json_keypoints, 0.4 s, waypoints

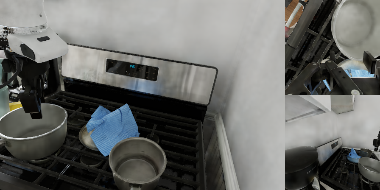R 381 -213 224, 14 18 -97, 71 67 23, 52. Camera 124 -605 474, 83 35 -43, 43 -90 10
{"arm": {"points": [364.3, -235.2, 340.4, 355.1, -237.3, 215.4, 406.5, -189.2, 231.7]}}

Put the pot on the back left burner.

{"arm": {"points": [319.8, -211.9, 302.9, 313.5, -217.0, 177.7, 367.1, -169.5, 194.7]}}
